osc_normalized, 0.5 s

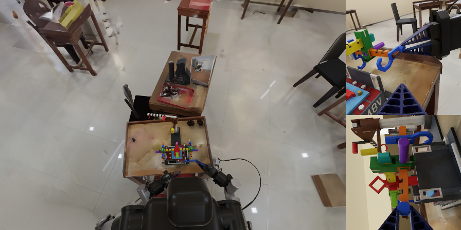R 343 -150 124, 72 69 -5, -8 1 -100, 15. L 271 -20 138, 50 -86 -9, -86 -50 -10, 0. Camera 51 19 1338, 50 -1 -87, -4 -100 -2

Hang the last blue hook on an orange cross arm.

[0.026, -0.006, 0.012, -0.103, 0.009, 0.024, 1.00, 0.000, 0.000, 0.000, 0.000, 0.000, 0.000, 1.00]
